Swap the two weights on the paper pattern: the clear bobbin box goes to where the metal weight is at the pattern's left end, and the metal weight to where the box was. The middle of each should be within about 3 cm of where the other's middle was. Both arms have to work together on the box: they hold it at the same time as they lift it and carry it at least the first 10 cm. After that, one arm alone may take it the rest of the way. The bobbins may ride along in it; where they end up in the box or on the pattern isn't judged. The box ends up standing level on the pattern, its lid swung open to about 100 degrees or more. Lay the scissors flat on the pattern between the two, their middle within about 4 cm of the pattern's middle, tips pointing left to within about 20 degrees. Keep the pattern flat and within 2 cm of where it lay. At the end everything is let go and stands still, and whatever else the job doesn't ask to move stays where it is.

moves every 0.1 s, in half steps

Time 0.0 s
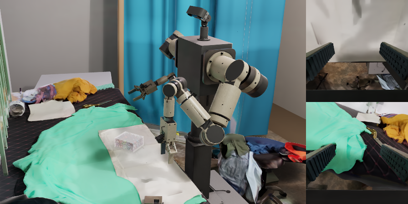C520 R463691797413538469458473587077e594651840 L517687580497600501466498594077e564651570

R502500482498498499478 L493498508499510502479
R507500464499496497478 L484498514499518504479
R512498432498494495484 L471496526497534509484e502476477
R516498404494490494500 L461494537495548513500e499470474
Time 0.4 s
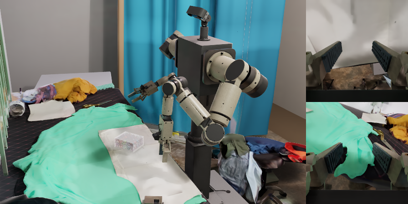C520 R465691786415540466454476586054e592654839 L512686585492600501486498599055e563648568

R518498385492488493500e450542520 L455492541493558514500
R518498379493488491500e438554514 L447490551494566517500
R520496375492486493500 L444490554494570517500
R520494373492486493500 L444490554494570517500
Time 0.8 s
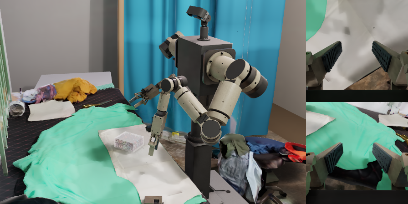C520 R469691760421543456445485582054e581664837 L500684596480598503537505593055e560645568

R520498375493486491500e439556457 L444492554494568517500
R520498375491486490500e431554456 L444494554493568519500
R522498376491484490500 L445496552493568519500
R522498376491484490500 L447500553492568516500
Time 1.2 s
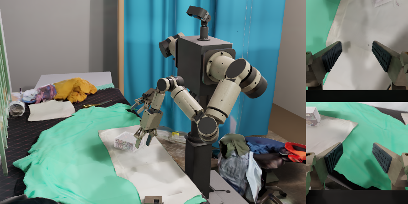C520 R474691733431546445436495576054e568674825 L488683608470595512578517561055e556642569

R521500378489484490500 L447502553492568516500
R521504378489484490500e428530446 L447502553494568517500
R521506378490482488500e416528450 L447506551494568517500
R521504378491482490500 L447508551494568517500
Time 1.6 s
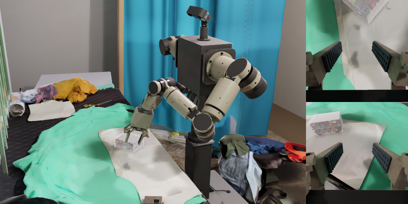C520 R479693707443547433426507567054e555680812 L476685620467592524594531512055e552640572

R522504380489482490500 L449508552494568517500
R523506378488482487500e429506444 L447508551494568517500
R519506388490484488500e425502447 L450514550495560515500
R518504398493484491500 L453518549495552513500
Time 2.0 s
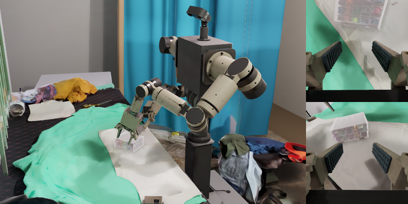C520 R485695682457546422419520556054e543681800 L465687631471589535584541465055e545636578

R512502426494488494500 L464514536497536509500
R507500451496494494500 L476510525498524506500
R504502478 L489504513499512502500
R500500494e482502504 L497500503
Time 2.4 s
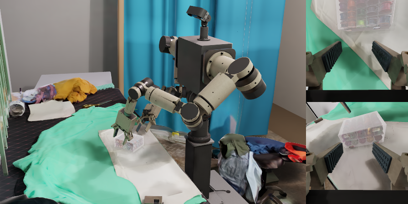C520 R486695673462545419418524552054e539679794 L461689635474589538576543452055e541633584

Re483502507 Le502510505
hold
hold
hold
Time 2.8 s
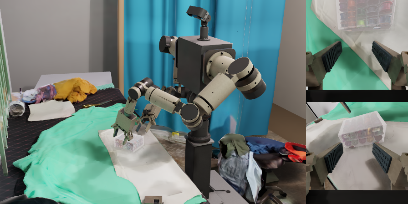C520 R486695673462545419418524552054e537679794 L461689635474589538576544452055e541635584

hold
hold
R489512490 L501520504
R478524479 L498538510
R472526473499498502500 L501548515
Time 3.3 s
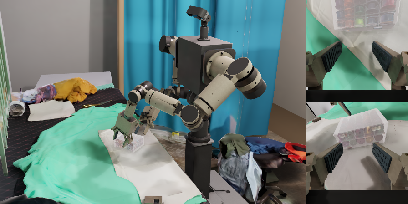C520 R483698669462545419418524552054e534679793 L460695636473588538576544452055e541637586

R470524470e454494486 L503552516
R475514474e455492484 L510532520
R481504476 L515510524
R492500487 L508502513e508520507
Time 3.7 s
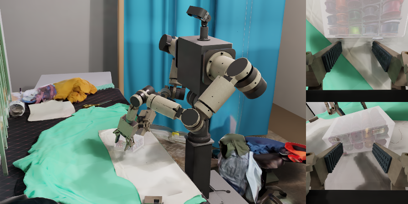C520 R479701664463545419417523551054e528678790 L462700640473589538576543452055e542641587

Le506514506
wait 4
R498500499
hold
hold
hold
R498500495 L504500506
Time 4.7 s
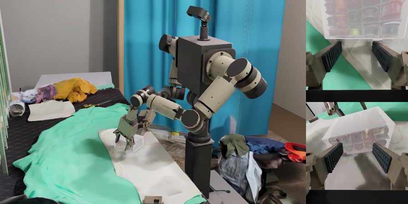C520 R478701664463545419417523551054e527677789 L462700641473589538576544452055e542642588

R496500494 L504500506
R497500497 L503502503
R498500499 L502502505
R500498500 L502502505
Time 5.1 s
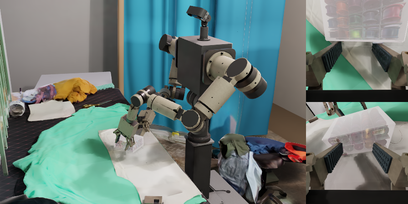C520 R478701663463545419417523551055e527677789 L462700641473589538576544453055e543643588

L503500503
hold
hold
R504478495 L508480496502498501500
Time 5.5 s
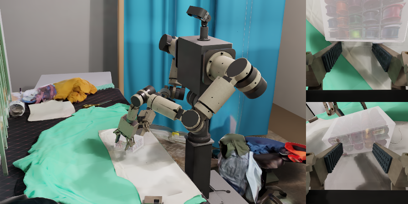C520 R478700663463545419417523551056e526677789 L463699641473588538577544453055e543643588

R505456491500496500500 L512458491502496501500
R507466486500492500500e459492496 L514468486500494500500
R508484484499492502500e458492498 L517486483500492500500
R508490484499492502500 L519494482500492500500
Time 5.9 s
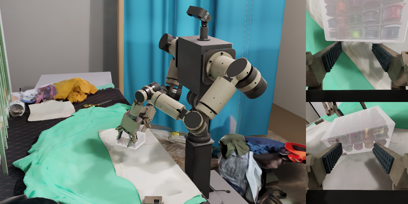C520 R480695660467545417415523547057e520675787 L466694637471588536579544457055e545643583

R509492482500492500500 L519494482500492500500
R509492482500492500500 L519494483500492500500
R508490484499492502500 L519494483502492501500
R506492489499494502500e468490499 L512496490
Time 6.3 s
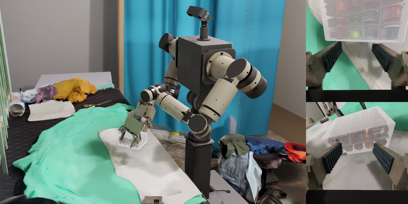C520 R482693657471545415412523542057e517674786 L469692633468588535581544462055e549645579

R507496488500494500500e464488500 L515498488501496498500
R508498484502492501500 L519500483500494500500
R509498482499492502500 L519500482500492500500e520518490
R509498482499492502500 L519502482501492498500
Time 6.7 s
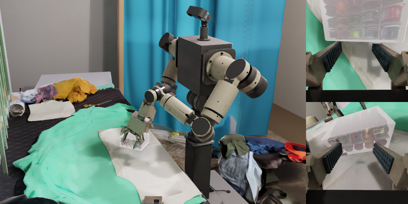C520 R485693654476545414410524537057e511672785 L473692629467588533583544466055e553647577

R508500484500492500500e470486494 L519502483500494500500
R509498482500490500500e469484493 L519500482500492500500
R504498489 L512500491
R504498489499496502500 L512502491502496501500
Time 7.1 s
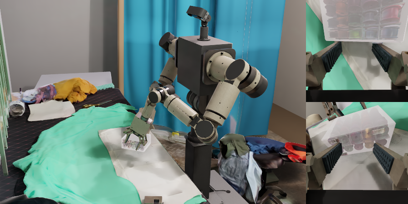C520 R486693651481545413408524532057e507669783 L476692625465588531585544470055e556649574

R508498484499494502500 L518502485502494501500
R511498483500492500500e474482490 L521500482501492498500
R509498482500492500500e469480491 L521500482500492500500
R506498483499490502500 L519500483500492500500
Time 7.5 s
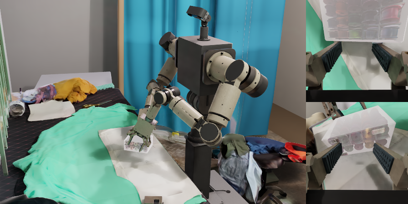C520 R489693647486545412407524527057e503666781 L480692621463588529586544476055e561651571

R508498484500492500500 L521502484501494498500
R509498482501492503500 L521502484500494500500
R509498480499492502500 L521502482500492500500
R509498482499492502500 L521500482500492500500
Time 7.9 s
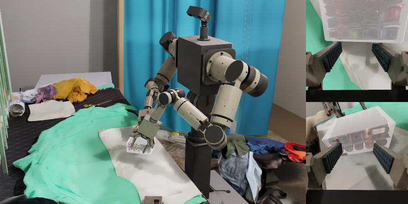C520 R491693643492545411405523521057e500662779 L484692617461588526588544482056e565652569

R509498482500492500500 L521500484500494500500
R507498481500492500500e476472485 L519502483502494501500
R507498481500492500500e476470485 L519502483502494501500e523496478
R506502483499492502500 L521504484500494500500e522494480
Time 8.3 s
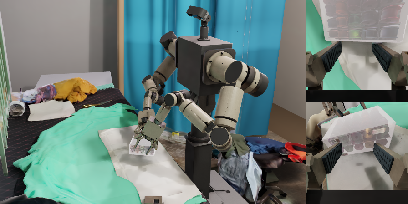C520 R493693639498545411404523515057e496657775 L488692612459588524589545487056e570652565

R508504484499492502500 L520508486498494499500
R505504485500494500500 L517508487501494498500
R505504485500494500500 L515506488501496498500
R505504487500494500500 L514506490500496500500
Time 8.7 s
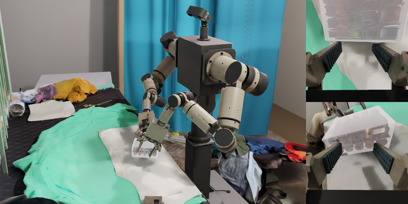C520 R495695636502545411403524510057e495653772 L491694609459588522589544492056e574651562

R504502489499494502500 L513506492
R504502489 L513506492500498500500
R503502491500496500500 L512504491500498500500e514406433
R503500491 L514504490500496500500
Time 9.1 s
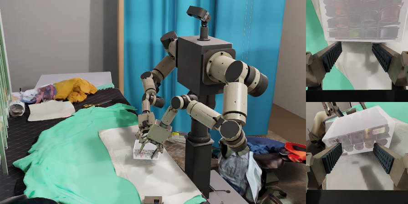C520 R496696634505545411403524506057e494650769 L493695607457588521589544495056e577640553

R500500494499498502500 L508504495
R501504496 L505506498e503498497
R499506496 L504508499
R499506496500498500500 L506508502
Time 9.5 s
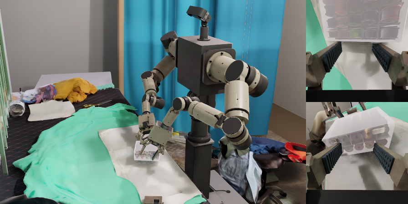C520 R497697633506545411403523505058e495649768 L494696606457588521589545496056e579636551

R499506497 L504508501500500500500
R499504497 L504506501
R501504498 L504506501
R501504498 L504506501
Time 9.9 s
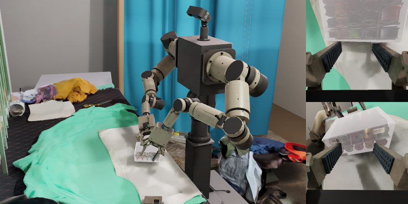C520 R497698633506545411403523505058e495648767 L495697605457588520589545497056e579636550

R499504497 L504506501
R499502497500498500500e496488492 L504504501
R499502497e496488494 L503504503498500499500
R499502497 L503504503
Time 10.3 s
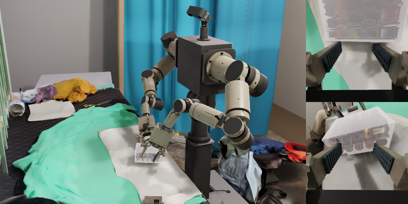C520 R497699632507545411403523504058e495646766 L495698605457588519590544497056e580636550

R499502497 L503504503
R499502497 L503504503
R499502497 L503506503
R498502499 L504506501
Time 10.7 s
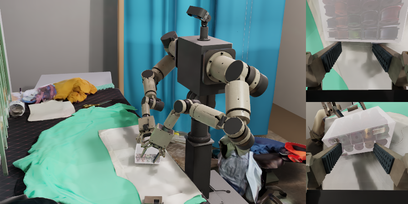C520 R497700632507545411403523504058e495646765 L495699605457588519590544497056e580636550

R500502500 L504504501
R501504498500498500500 L503504503e505512504
Re496486492 L501504503e503512503
hold
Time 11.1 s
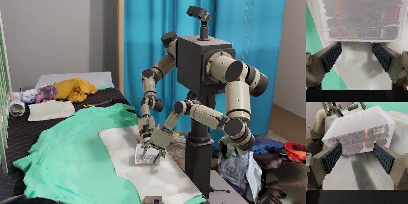C520 R497701632508545411403524503058e495645764 L496700604457588519590544497056e581637550

hold
L503500503
L503500503
hold
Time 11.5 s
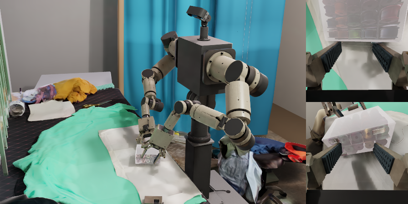C520 R497701632508545411403524503058e495645765 L496700604457588519590544497056e581637550

hold
L501500504
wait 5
R497496514500500500485 L501502492
R497496531500500500485 L500502481
R492472550500500500489 L499488468500498500514e518504498
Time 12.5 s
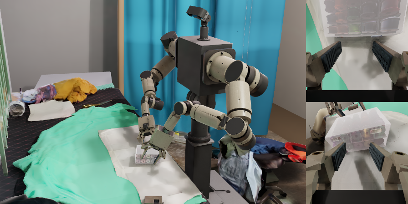C520 R497699637508546411403523503043e492649771 L496699602457588520590544496058e582635549

R484448567 L499474461500498500514e518500496
R465440591501506496500 L500464447503490497511
R452442610506510496500 L501454426506482496500
R433462620513518494500 L505470415509460493500
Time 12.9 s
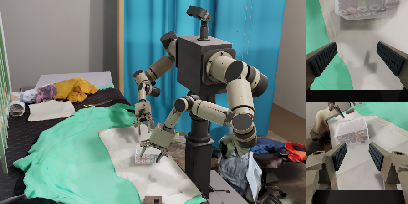C520 R489688658504549413404525510043e481652791 L496692589458589518591541509070e587630546

R419480628518524492500e472512594 L509492410513440488500
R417486629519526490500e482510589 L512500413514436486500
R418486628519526490500 L512500413514436486500
R416488627519524490500 L512500415516436486500
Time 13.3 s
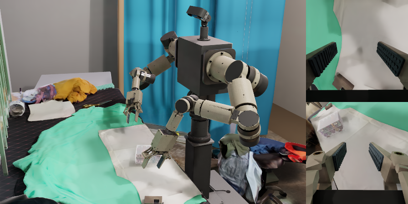C520 R472685686493562422410529532043e475652810 L499692570461592508578528555070e590626544

R415486629518524492500 L512500415516436485500
R415486629520526492500e497496567 L512500415516436485500
R416486627520526490500e505502557 L512500415516434486500
R422488627519526490500 L512500415514436486500
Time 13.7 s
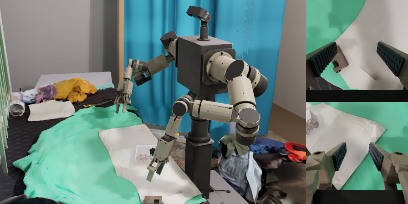C520 R454683714484574435420529553043e473649824 L502692551470595502543512589070e589624544

R419490630518526492500 L511500417514438486500
R420494633520526490500 L509498429512444490500
R422496633520528490500e505496534 L507498439512452491500
R426500635520528490500e508506524 L505500457509468493500
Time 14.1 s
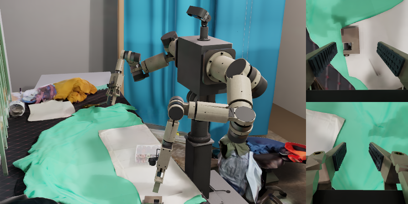C520 R437682743478585452435524572043e472644835 L504692536478598500507501600070e585623545

R433506633522528487500 L501500473506478496500
R432508635523530489500 L500500487503488499500
R431510637523532489500e499490515
R435512638524532487500e499498504
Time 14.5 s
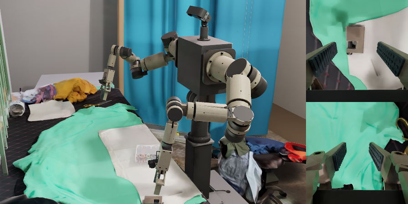C520 R422685774477594473457515589043e471641840 L504692534479598500499499600070e583622545

R441516634524530487500
R444514624523528489500
R448512615520526490500
R462508582513518494500e494500487
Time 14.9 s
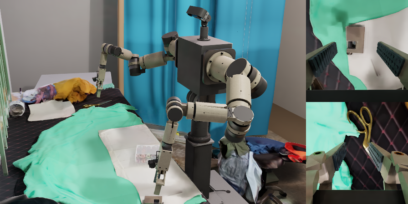C520 R410688799481598493476502597043e470637841 L504692534479598500499499600070e583622545

R476504553508512496500e496510482
R493504521503506497500
R499500504
hold
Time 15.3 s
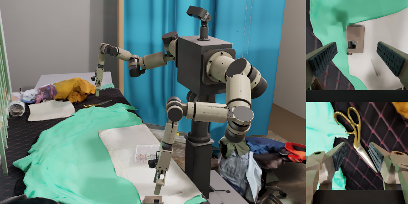C520 R409688804483598496480500598042e470638839 L504692534479598500499499600070e583623545

hold
R496518499 L496510499500502500500
R494538498500498500500 L494522498
R496556499 L490536498500506500500
R494566500501496498500 L488544498498508499500
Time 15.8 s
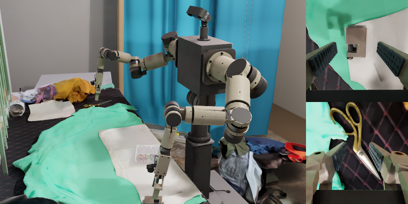C520 R407697804483598496479500598042e471641839 L503698533479598501502500600070e582625546

R496554501 L492538499
R498538499e508522490 L494530500
R496528499e508520490 L494526500
R497524497 L496524501
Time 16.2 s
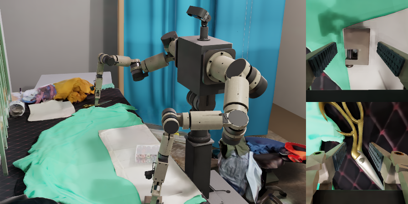C520 R406705803483598496478500598042e472645837 L501704533479598500503500600070e580628548

R500514500500500500460 L497512501501500498460
R502504501500500500460 L499502502501500498460
R500500500500500500470 L500500500500502500465
R500500500500500500478 L500502500500502500479
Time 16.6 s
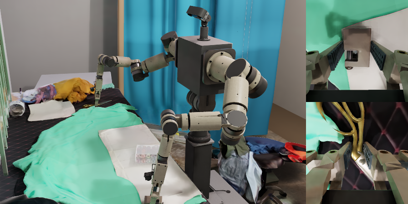C520 R406706803483598496478500598023e473645837 L501705533480598501503500600048e579628548

R500500500500500500478 L500500500500500500478
R500500500500500500478 L500500500500500500478
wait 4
R500488500 L502480501
R500476500 L502458501
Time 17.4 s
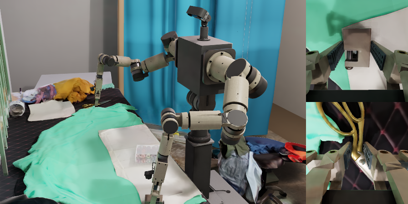C520 R406705804483599496478500598023e472645837 L501702533480598501504500600048e579627548

R498462499 L491442524499502502490
R498452499 L484434550501506503490
R499458497 L477452587501514503490
R499468497 L469470616499518502490
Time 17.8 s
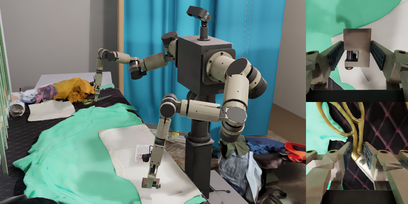C520 R406696803483599496478500598023e470641837 L498691548479598503511500599048e576624548

R500484500 L467476626500518500490
L464476628500518500490
L464478628500520500490
L466478628499520502490
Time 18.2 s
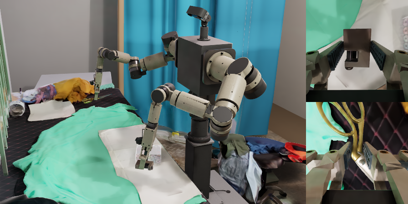C520 R406695803483598496478500598023e470641837 L491687575480598505524500597048e565626555

L466482628499520502490e434520553
L466486630500522500490e430524564
L466492635502522501490
L469496631502522501490
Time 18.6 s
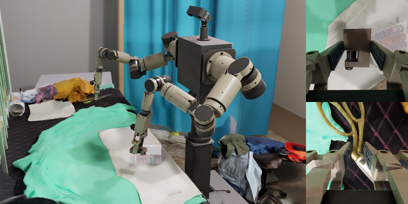C520 R406695803483598496478500598023e470641837 L484685603481598508540500592048e551630568

L470498630500524500490
L469498631500524500490e439522599
Re502508494 L469502631500524500490e443528609
Re503508492 L470506636502522501490
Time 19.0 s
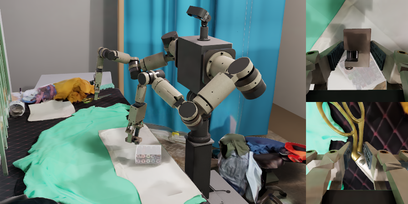C520 R406695803483598496478500598023e470641836 L477685631483598511555500584048e539633588

L470534623502520501490
L472562611500518500490
L483572581500512500490e496546588
L488570557500508500490e508554573
